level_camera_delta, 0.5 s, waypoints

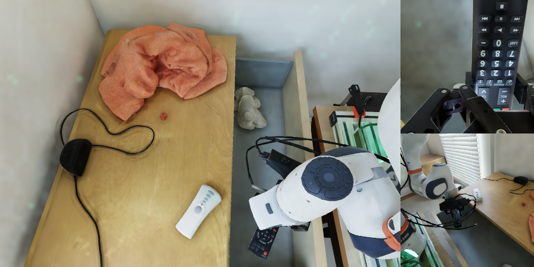R 189 713 114, 0 100 0, 87 0 -49, 51. Camera 671, 0 89 46, 100 0 0

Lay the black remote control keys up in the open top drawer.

R490640495500493501460
